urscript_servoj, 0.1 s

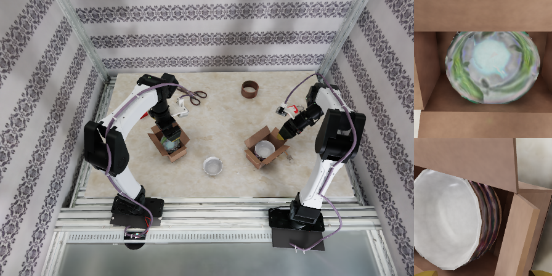R joints -8 117 90 -85 -34 -65, 314 -250 104, -23 59 -77, 70 -46 -55, 40. L joints -16 95 85 -80 0 31, 277 215 160, -1 1 -100, -75 -66 0, 92. Camera -193 -7 925, 50 6 -87, 9 -100 -2
servoj([-0.1411, 2.0367, 1.5705, -1.4788, -0.5972, -1.1274]) # right
rq_move(145) # right
servoj([-0.2717, 1.6539, 1.4761, -1.4001, 0.0038, 0.5463]) # left
rq_move(2) # left

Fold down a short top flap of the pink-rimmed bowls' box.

servoj([-0.1418, 2.0399, 1.5763, -1.4695, -0.5954, -1.1259]) # right
rq_move(146) # right
rq_move(0) # left
